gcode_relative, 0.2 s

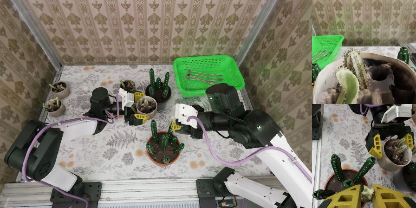R 161 -90 321, 26 76 -60, 96 -13 24, 10. L 286 9 218, 6 -100 -5, -100 -6 0, 83. Camera -91 -12 840, 54 -3 -84, -3 -100 2

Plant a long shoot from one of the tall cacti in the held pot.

T1 G91 G1 X20.9 Y20.5 Z8.5 A-0.8 B-0.4 C-0.7 S6.2
T2 G91 G1 X0.0 Y0.0 Z0.0 A0.0 B0.0 C0.0 S72.5
